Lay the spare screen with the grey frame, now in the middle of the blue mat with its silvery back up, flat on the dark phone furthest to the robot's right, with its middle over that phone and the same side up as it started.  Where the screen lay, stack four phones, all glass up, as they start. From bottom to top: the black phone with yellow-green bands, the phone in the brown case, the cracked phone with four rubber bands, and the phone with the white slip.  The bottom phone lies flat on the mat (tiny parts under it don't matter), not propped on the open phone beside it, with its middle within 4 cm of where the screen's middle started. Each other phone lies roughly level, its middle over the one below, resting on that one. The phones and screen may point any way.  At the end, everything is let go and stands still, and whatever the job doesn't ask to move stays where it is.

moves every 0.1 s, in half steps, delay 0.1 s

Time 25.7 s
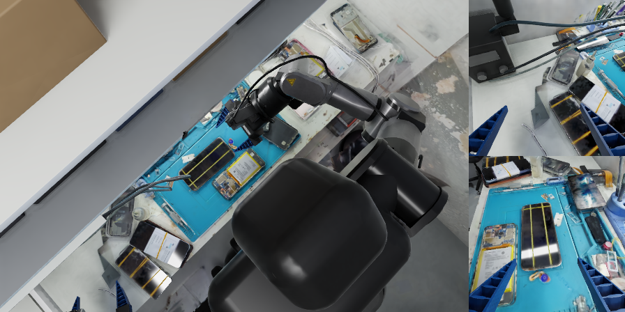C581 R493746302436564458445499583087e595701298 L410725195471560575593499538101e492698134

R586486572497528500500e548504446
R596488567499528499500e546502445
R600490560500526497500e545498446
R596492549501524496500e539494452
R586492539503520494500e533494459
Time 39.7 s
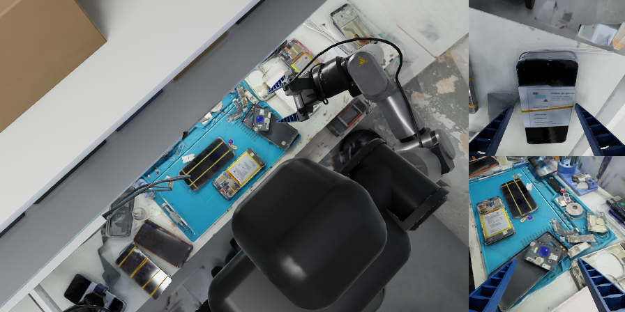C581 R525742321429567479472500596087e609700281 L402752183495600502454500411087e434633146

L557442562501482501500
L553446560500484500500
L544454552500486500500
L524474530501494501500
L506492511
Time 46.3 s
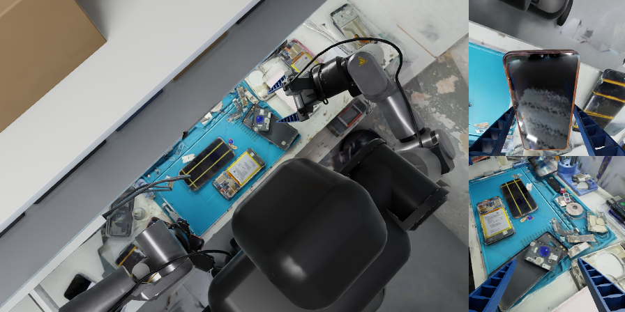C581 R525742321429567479472500596087e609700281 L457749227493600499462496407078e420655188

L558510587504480498490e518512624
L564506584503480500490e531506631
L566504576503482503490e544500626
L562504566502482504490e549496614
L554504551500486506490e551494597
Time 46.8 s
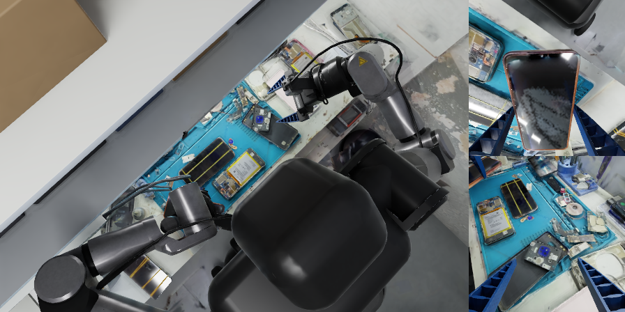C581 R525742321429567479472500596087e609700281 L472751247493600500481499402078e426657215

L542502537500488506490e545492572
L526502519500494506490e530494544
L510500507e513498518
hold
hold
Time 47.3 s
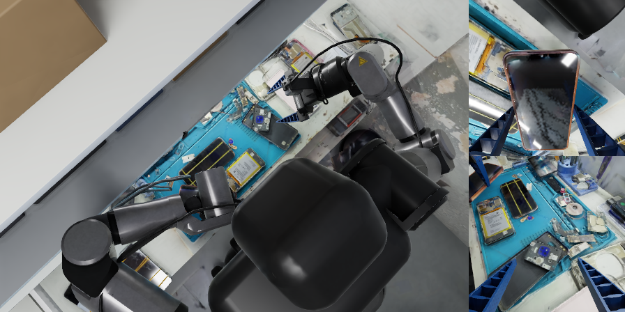C581 R525742321429567479472500596087e609700281 L478751252489599500486499401078e434656228

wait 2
L499502510501492499490e501502501
L498506531504474501490e509502511
L498510561507452501490e521502525
L499510584510436501490e531502534
L498508596514426502490e535502538
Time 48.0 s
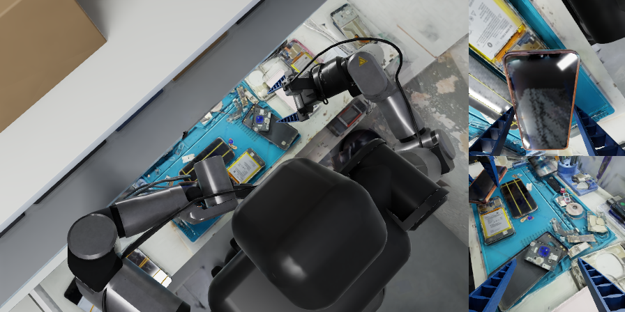C581 R525742321429567479472500596087e609700281 L477753262488599501519503402078e437657232

L500504596516426501490e538502538
L503502588514432500490e537502534
L502500571513444498490e531502526
L504500545507466498490e520500516
L501500520503486500490e509500508
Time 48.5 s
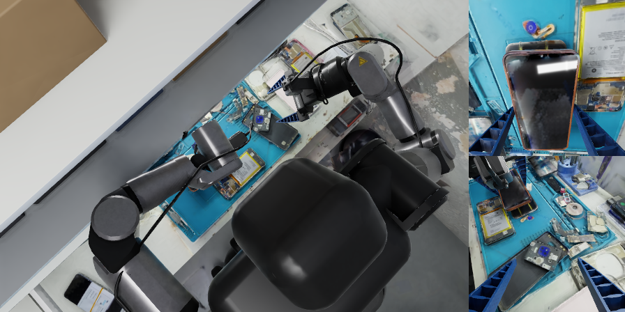C581 R525742321429567479472500596087e609700281 L477754281486599505566513426078e444657239

L503500506
hold
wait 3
L500502500
L500504500
L500508500
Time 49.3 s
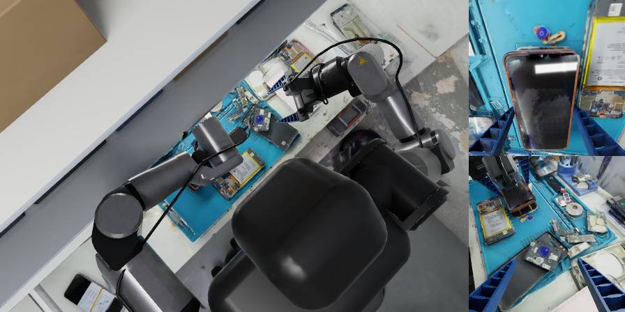C581 R525742321429567479472500596087e609700281 L478754282486599505567513427078e445657240

L500510500e506488505
L499510499e506486505
L497506500
L499506499
L500508500
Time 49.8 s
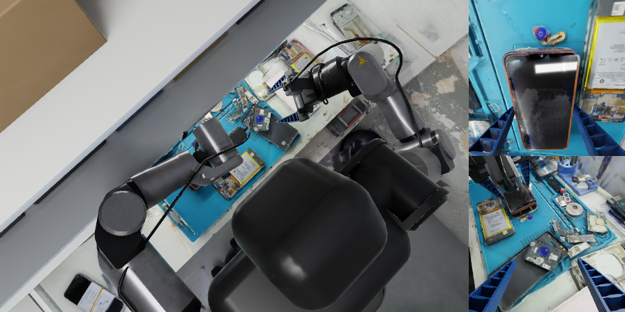C581 R525742321429567479472500596087e609700281 L478755282486599505567513427078e446656241

L499508499
L499510499
L499510499
L499508499e503496503
L499506499e503494503
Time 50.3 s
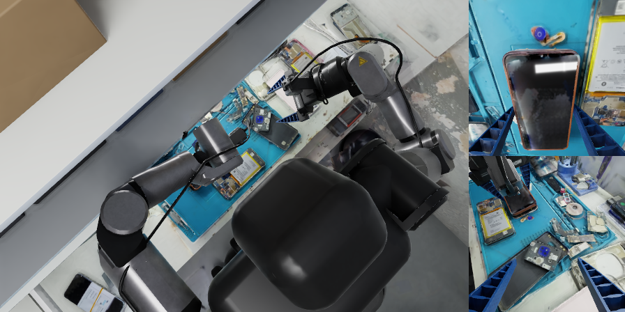C581 R525742321429567479472500596087e609700281 L478757282486599505567513427078e447657241

L497506500
L500508500
L500508500
L499508499
L500500500
